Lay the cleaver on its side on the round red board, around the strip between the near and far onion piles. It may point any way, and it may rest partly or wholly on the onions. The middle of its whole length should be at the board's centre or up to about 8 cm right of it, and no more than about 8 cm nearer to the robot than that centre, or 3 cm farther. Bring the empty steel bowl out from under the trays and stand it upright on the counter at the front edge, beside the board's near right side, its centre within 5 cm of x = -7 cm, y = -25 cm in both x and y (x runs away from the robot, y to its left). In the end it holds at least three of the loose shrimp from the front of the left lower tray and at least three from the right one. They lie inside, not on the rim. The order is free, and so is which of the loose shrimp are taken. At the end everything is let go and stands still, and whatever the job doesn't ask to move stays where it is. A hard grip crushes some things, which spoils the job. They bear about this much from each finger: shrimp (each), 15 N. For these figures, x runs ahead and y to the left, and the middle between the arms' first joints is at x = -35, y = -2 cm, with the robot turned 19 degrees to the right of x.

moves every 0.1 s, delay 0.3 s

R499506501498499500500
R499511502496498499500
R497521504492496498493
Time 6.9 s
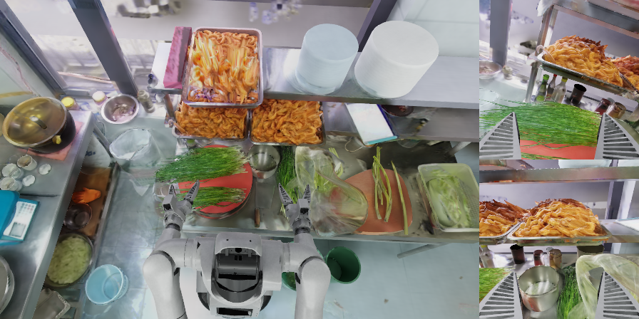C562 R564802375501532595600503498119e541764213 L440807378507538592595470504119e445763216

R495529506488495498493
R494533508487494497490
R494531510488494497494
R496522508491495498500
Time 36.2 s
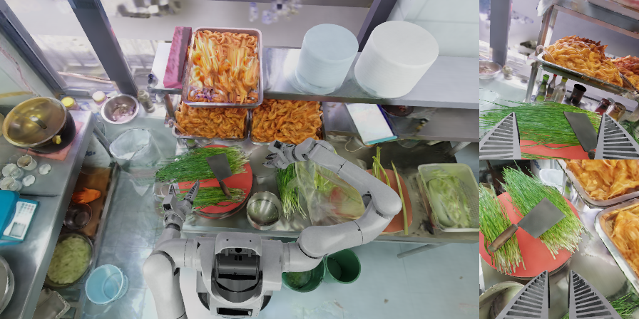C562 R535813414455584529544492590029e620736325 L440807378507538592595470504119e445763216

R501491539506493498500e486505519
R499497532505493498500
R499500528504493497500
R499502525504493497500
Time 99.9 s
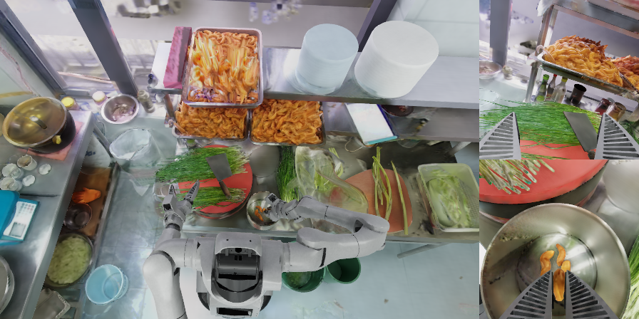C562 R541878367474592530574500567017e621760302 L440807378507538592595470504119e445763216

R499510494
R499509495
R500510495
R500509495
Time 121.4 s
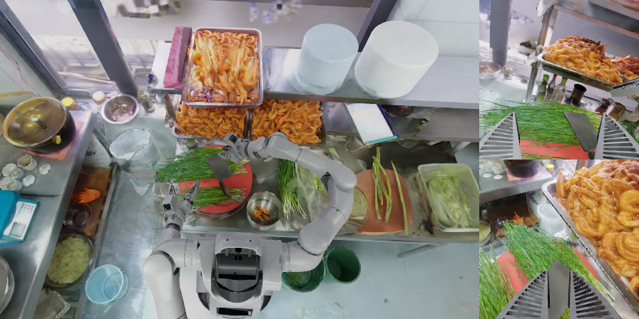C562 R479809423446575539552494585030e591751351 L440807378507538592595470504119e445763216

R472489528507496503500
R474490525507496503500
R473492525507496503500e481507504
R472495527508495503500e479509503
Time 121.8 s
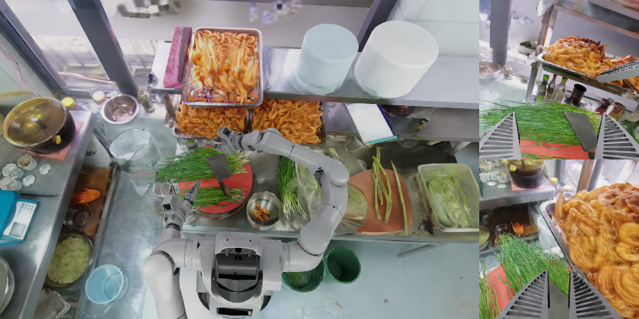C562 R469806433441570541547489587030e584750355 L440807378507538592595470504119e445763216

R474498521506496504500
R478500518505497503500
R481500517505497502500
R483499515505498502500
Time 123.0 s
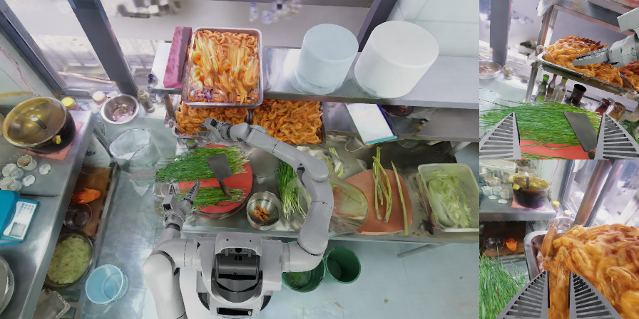C562 R450805452431557544539478589030e569754358 L440807378507538592595470504119e445763216

R496498506502499501500
R496498505
R498499504
R499499502
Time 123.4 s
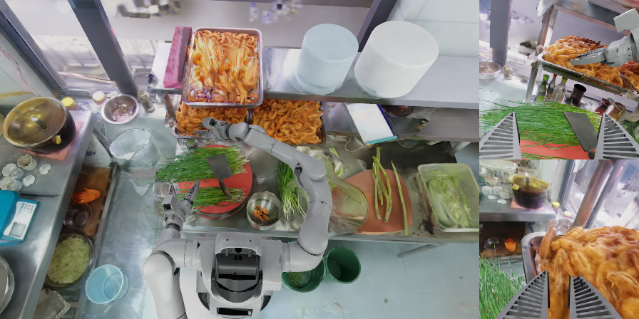C562 R448805453431557544538476589030e567754358 L440807378507538592595470504119e445763216

R500498502
R500499502
R500499502
R500498502
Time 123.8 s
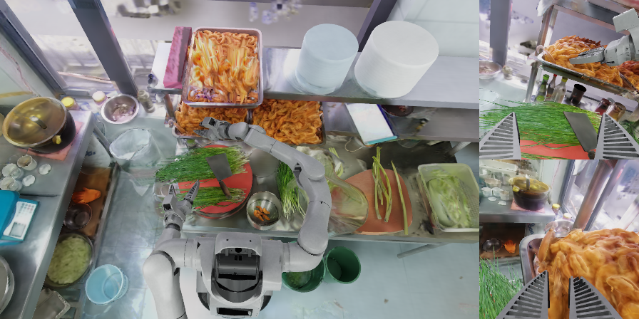C562 R448805454430556544538476589030e567754358 L440807378507538592595470504119e445763216

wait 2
R499501501501501500500
R498503502
R496505501500501500500
R497504501
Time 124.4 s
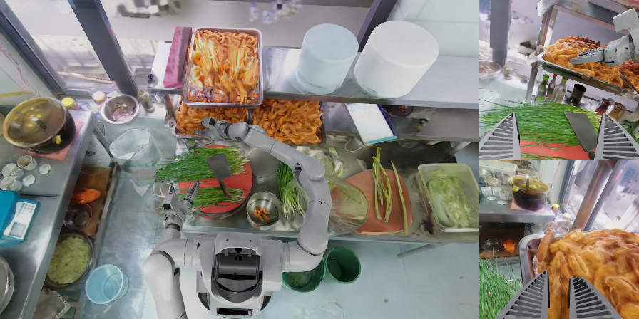C562 R448805455430556545537475589030e567754358 L440807378507538592595470504119e445763216

R498504501500502500500
R499505502
R498507501
R498505501
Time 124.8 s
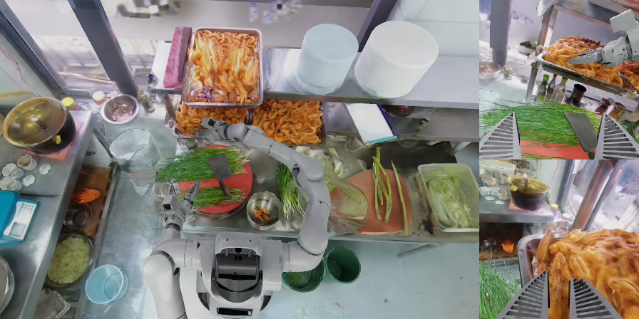C562 R447806455431555546539475589030e565755358 L440807378507538592595470504119e445763216

R497504501500501500500
R497504501
R497505502
R497505503
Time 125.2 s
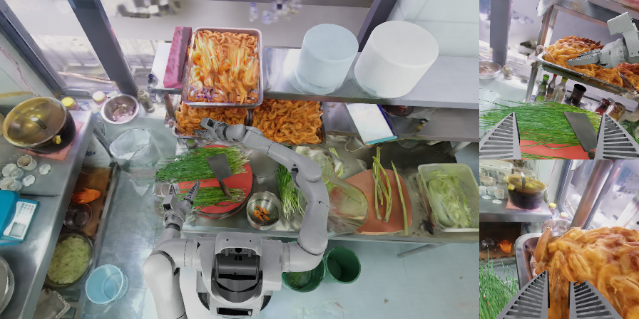C562 R446808456431555547540475588030e564756358 L440807378507538592595470504119e445763216

R497505502
R497505501
R496505502
R496505502
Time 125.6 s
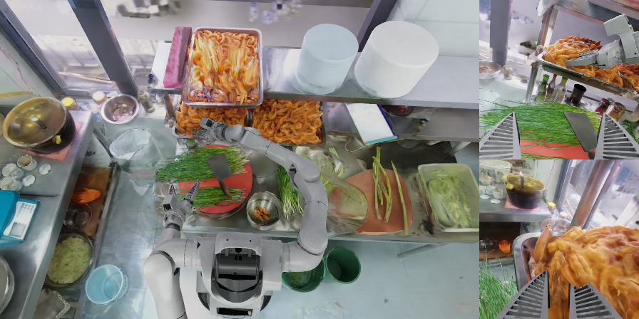C562 R445809457432555548541474588030e562757358 L440807378507538592595470504119e445763216

R496504501
R498503500
hold
hold
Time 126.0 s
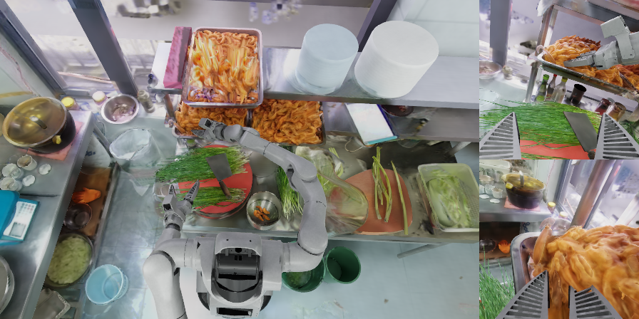C562 R443811458432555548541474588030e560757358 L440807378507538592595470504119e445763216

hold
R500500500500500500495
R500500500500500500495
R500500500500500500495
R500500500500500500495
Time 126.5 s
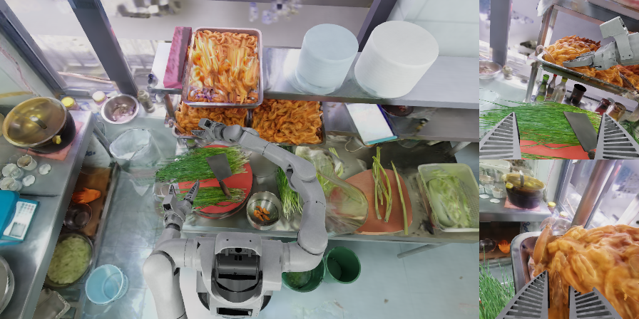C562 R443811458432555548541475588029e560757358 L440807378507538592595470504119e445763216

R500500500500500500495
R500500500500500500495
hold
hold
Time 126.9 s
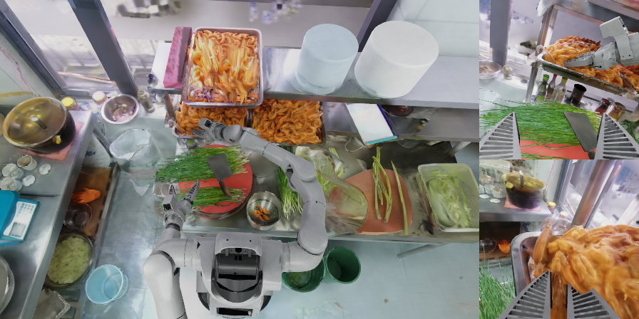C562 R443811458432555548541475588021e560757358 L440807378507538592595470504119e445763216

hold
R500494500500500500495
R500489499500500500495
R500482499500500500495
R501476500500501500509
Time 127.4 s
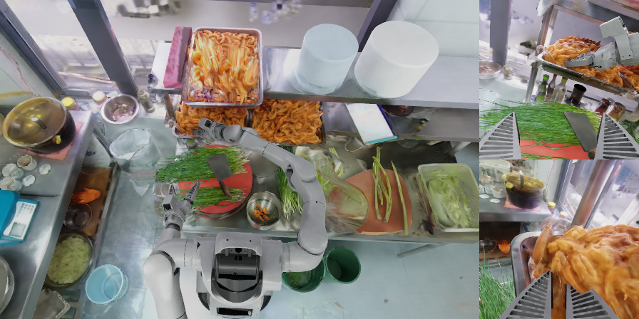C562 R443811458432555548541475588019e560757358 L440807378507538592595470504119e445763216

R501473499
R501473497
R502481499
R502490501
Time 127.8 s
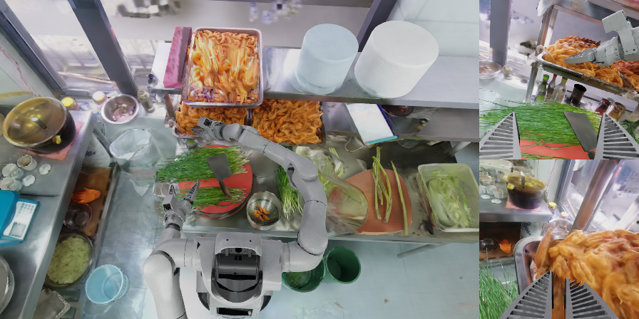C562 R443808457432556547540474588017e560756358 L440807378507538592595470504119e445763216

R501494501
R500494501
R500494501
R500494502
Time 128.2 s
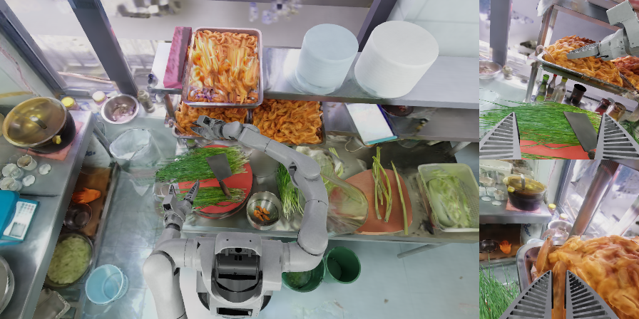C562 R443802455432556548540474588018e562753359 L440807378507538592595470504119e445763216

R500496501
R500497501
hold
hold
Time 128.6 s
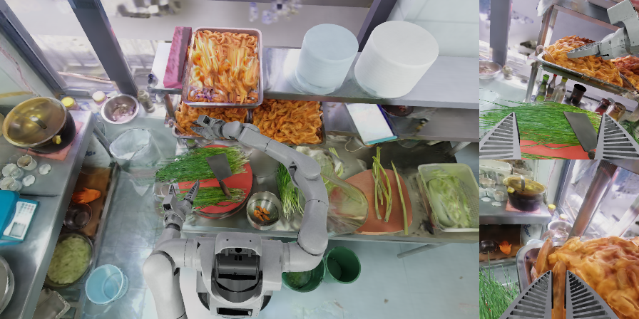C562 R443801456432556548541474588018e562753359 L440807378507538592595470504119e445763216

hold
hold
R507500495499501500500
R513500489498501499500
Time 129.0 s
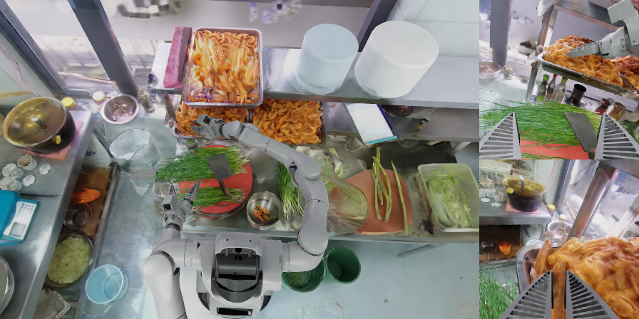C562 R443801456432556548541474588018e563753359 L440807378507538592595470504119e445763216

R522502482496502498500
R528504477494503497500
R529504478494503497500
R529506477495503497500
R530505476495503497500
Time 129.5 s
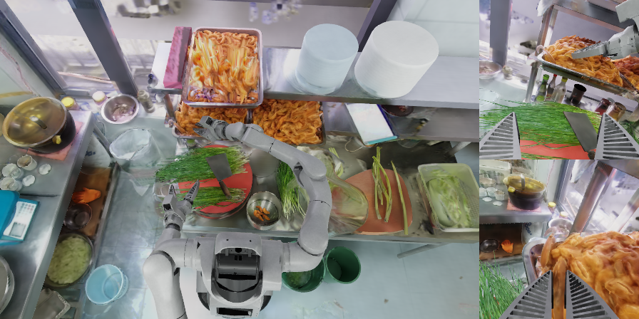C562 R447800452433558547542476588018e567752359 L440807378507538592595470504119e445763216

R531506474494503496500
R522505484495502497500e510506495
R521507483496502498500e509509494
R526511477495502497500
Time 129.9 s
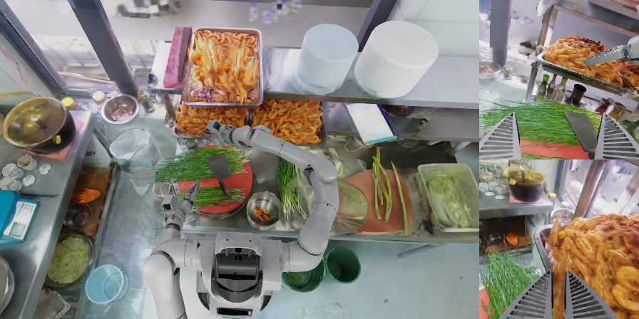C562 R459800441438564545545482587018e576752357 L440807378507538592595470504119e445763216

R531512473493503496500
R522507484496502497500
R521510484496502498500
R524512479495503498500
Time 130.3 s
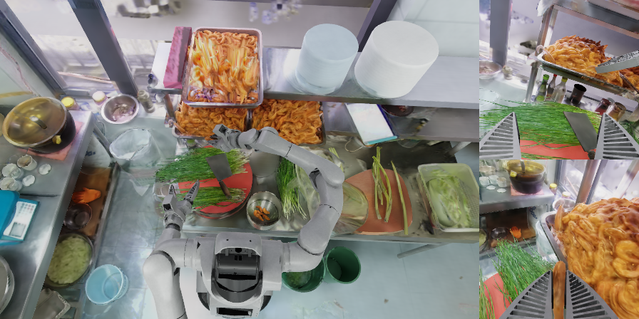C562 R468801432441569543548487587018e581753355 L440807378507538592595470504119e445763216

R530515476495504497500
R521512483497502497500e518496493
R521515484497502498500e519494493
R524513484497503498500
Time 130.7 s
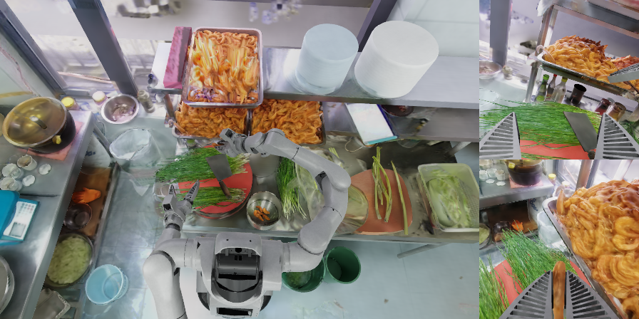C562 R477803425445573541551491586018e587754352 L440807378507538592595470504119e445763216

R528516481497504497500
R519516484497503498500
R519517485497503498500
R522520482497503498500e519498487
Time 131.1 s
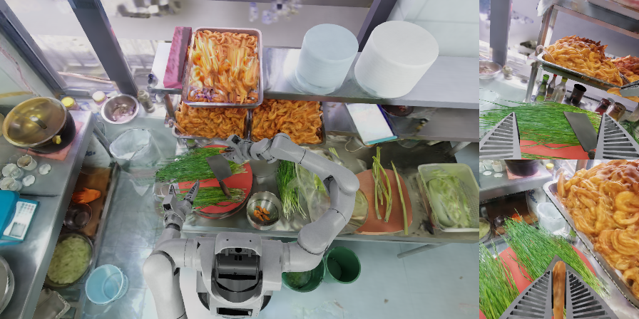C562 R485807418448576539553493584018e594753348 L440807378507538592595470504119e445763216

R526523479496503498500e522497484
R519514488498503498500
R519514489498503498500
R521520481497503498500
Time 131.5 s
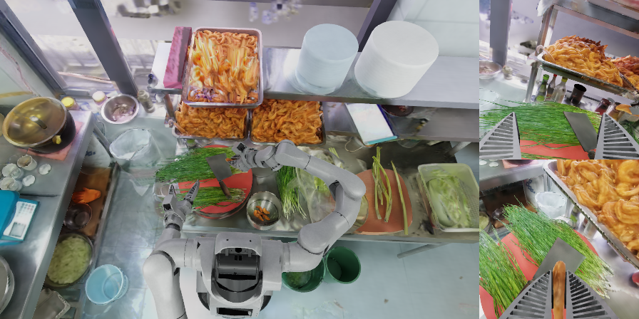C562 R494814410452579538556495582018e600754343 L440807378507538592595470504119e445763216

R526526477496504498500
R518520483497503498500
R518520483497503498500
R521521480496503498500
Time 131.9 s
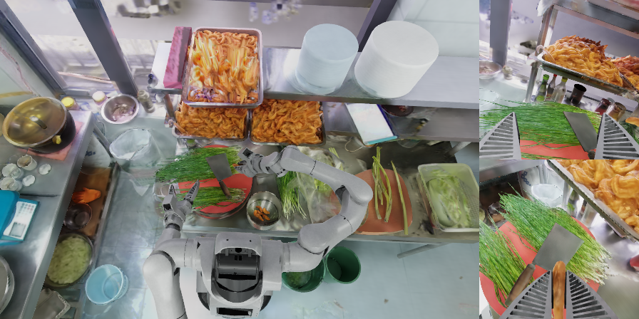C562 R502819405456581538560495580018e605754338 L440807378507538592595470504119e445763216

R526525476495503498500
R518519483497503499500
R518519483497503498500
R522522481497503498500
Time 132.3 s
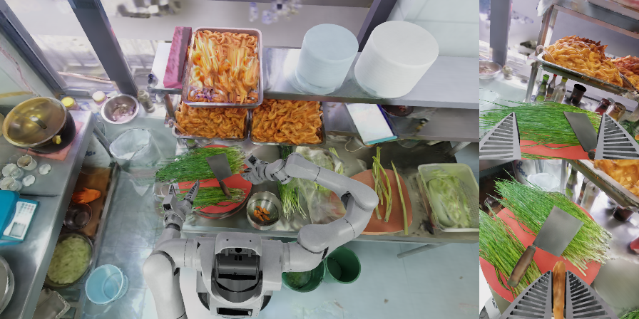C562 R510825398460584536563496578018e610754332 L440807378507538592595470504119e445763216

R525525476496503498500
R518519483497503498500
R518518484497503498500
R521520480497503498500
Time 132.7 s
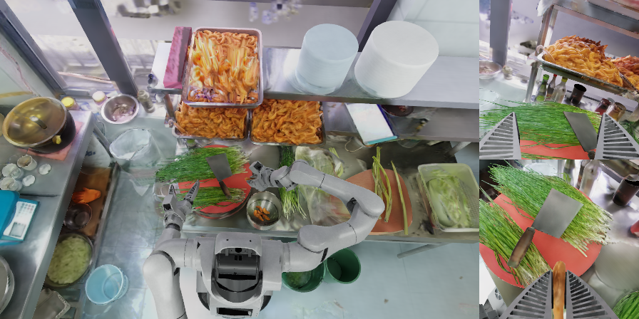C562 R517832392463586535566498575018e615755325 L440807378507538592595470504119e445763216

R526525476496504497500
R518518483497503498500
R518519485497503499500
R521524483497503498500
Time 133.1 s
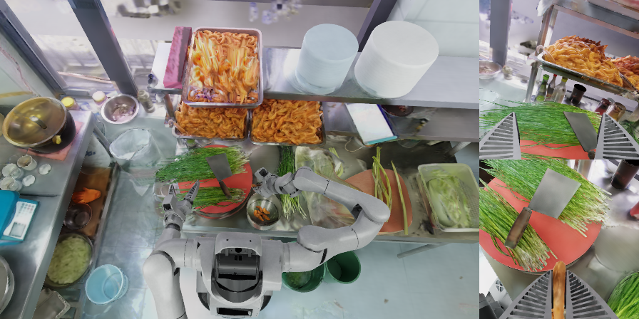C562 R525838385467588533569498573018e618754318 L440807378507538592595470504119e445763216

R524529478497503498500
R514519484498502499500
R512523486498502499500
R513530487498502499500
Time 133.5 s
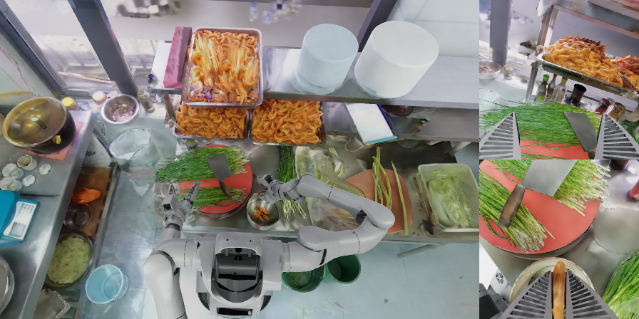C562 R533846379470590532572499570018e621754312 L440807378507538592595470504119e445763216

R514535484497502499500
R510537488497502499500
R506540491
R502537493e495520492
